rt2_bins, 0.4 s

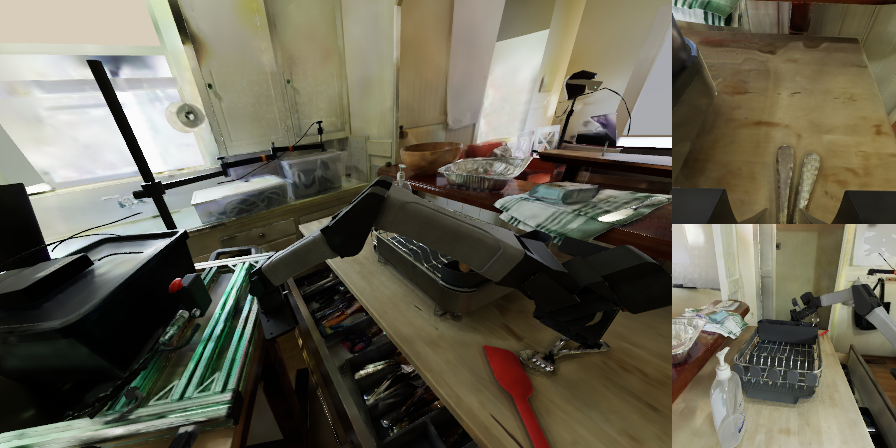R 476 -400 61, 83 3 -56, 4 -100 0, 25. Camera 3 -467 452, 37 82 -43, 89 -45 -11

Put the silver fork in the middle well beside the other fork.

0 131 129 119 135 124 126 167
